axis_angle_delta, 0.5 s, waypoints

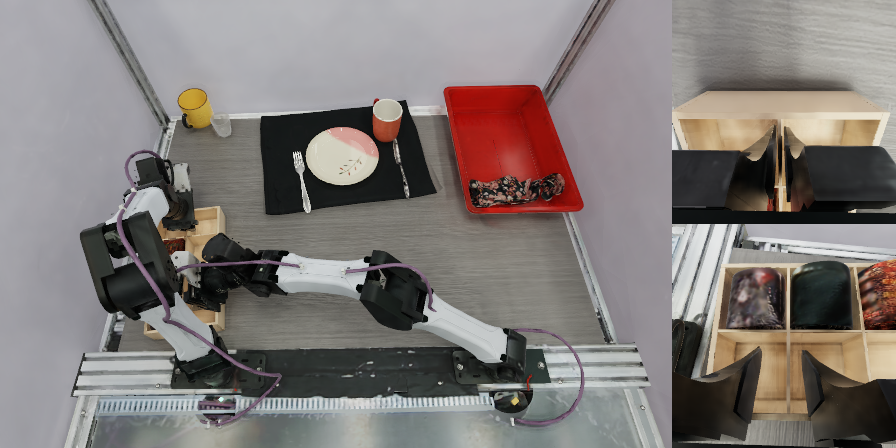R 153 370 58, -12 89 -44, 99 13 0, 40. L 354 420 36, 43 5 -90, 12 -99 0, 3. Camera -138 39 911, 48 1 -87, -2 -100 -2

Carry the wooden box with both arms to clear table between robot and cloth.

right position: 0.5 0.1 -2.5; rotation: -0.16 0.39 -0.91 1.7
left position: 0.3 0.0 0.5; rotation: -0.22 -0.87 0.44 1.0; gripper: 0.0
